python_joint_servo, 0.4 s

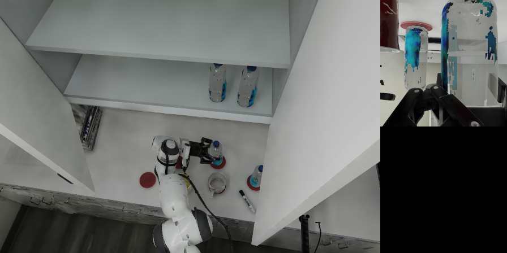R joints 21 54 -7 -66 -60 87 120, 717 -39 131, -2 -95 -32, 100 -1 -3, 65. Camera 148 -2 1408, 49 8 -87, 4 -100 -7
arm.servo_j([0.373, 0.948, -0.122, -1.160, -1.055, 1.518, 2.103])
arm.gripper.move(0.065)

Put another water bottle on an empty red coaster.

arm.servo_j([0.355, 0.993, -0.123, -1.126, -1.041, 1.546, 2.141])
arm.gripper.move(0.025)
